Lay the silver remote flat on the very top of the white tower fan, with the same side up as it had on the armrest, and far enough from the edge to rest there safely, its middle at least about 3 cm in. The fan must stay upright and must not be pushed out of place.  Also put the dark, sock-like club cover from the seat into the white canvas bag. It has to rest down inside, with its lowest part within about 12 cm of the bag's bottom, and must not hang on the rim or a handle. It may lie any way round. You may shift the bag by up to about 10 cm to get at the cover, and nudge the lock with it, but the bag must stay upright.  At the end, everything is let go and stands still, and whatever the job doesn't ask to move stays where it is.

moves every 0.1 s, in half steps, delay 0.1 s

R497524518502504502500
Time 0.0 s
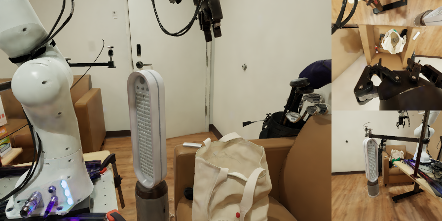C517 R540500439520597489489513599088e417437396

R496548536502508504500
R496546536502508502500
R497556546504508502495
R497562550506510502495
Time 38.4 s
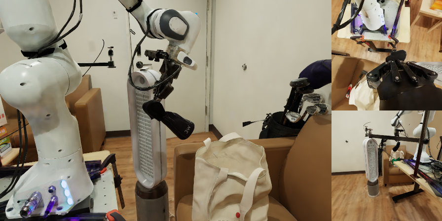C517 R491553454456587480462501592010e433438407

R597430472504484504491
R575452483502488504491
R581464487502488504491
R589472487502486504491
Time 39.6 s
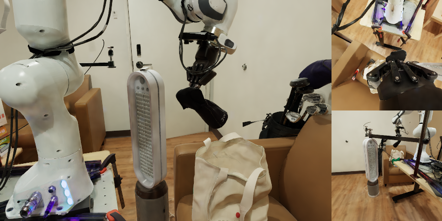C517 R523542442460588474445500583010e453442404

R593486488502488504491
R588488491504490504491
R568488496504492504491
R560490496502494504491
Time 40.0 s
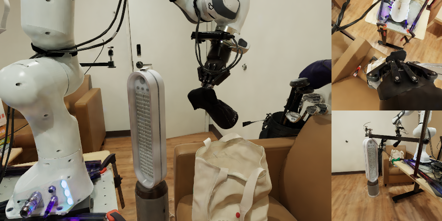C517 R535542439460587472440499580010e462445402

R554488497502494502491
R550488497502494502491
R546488499502494502491
R544488499
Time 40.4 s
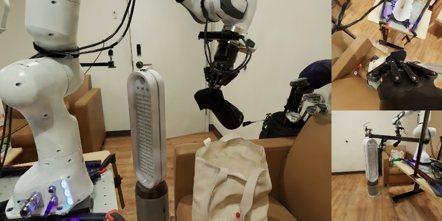C517 R539542438460587471439498579010e466447402

R542488499
R540488500502496502491
R540490500
R536490500
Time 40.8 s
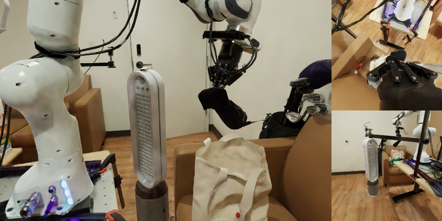C517 R542542437460587471438498578010e468449402

R530490502
R524490503
R520490503
R520490503
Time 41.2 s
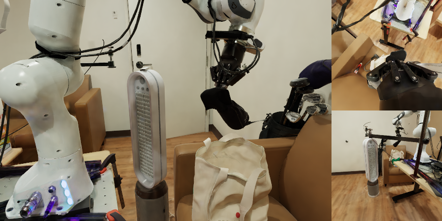C517 R544542437460587471438497578010e470450402

R516490503
R512494503
R508498502
hold
